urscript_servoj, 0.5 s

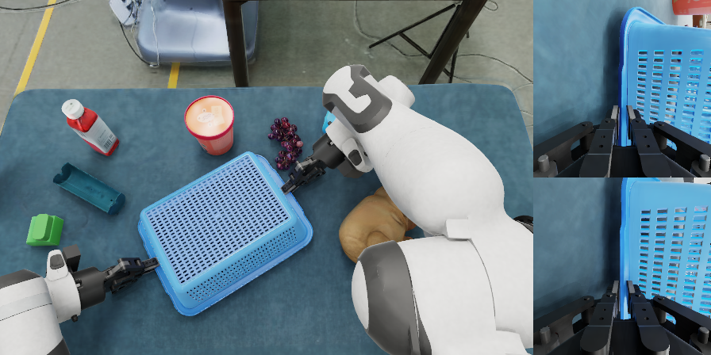R joints 4 54 -6 -83 48 95 81, 580 -77 30, -43 69 -57, -28 50 82, 8. L joints 70 26 -46 -153 -83 143 31, 397 238 31, 42 -71 -56, 31 -47 83, 9. Camera 267 -50 843, 38 3 -92, 0 -100 -3
servoj([0.0777, 0.9340, -0.0972, -1.4552, 0.8461, 1.6616, 1.4131]) # right
rq_move(230) # right
servoj([1.2173, 0.4563, -0.8050, -2.6621, -1.4528, 2.4934, 0.5356]) # left
rq_move(227) # left

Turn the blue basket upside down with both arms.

servoj([0.0578, 0.9194, -0.1048, -1.4268, 0.8483, 1.6252, 1.4073]) # right
rq_move(149) # right
servoj([1.2797, 0.3071, -0.8245, -2.7021, -1.3954, 2.3872, 0.4745]) # left
rq_move(151) # left
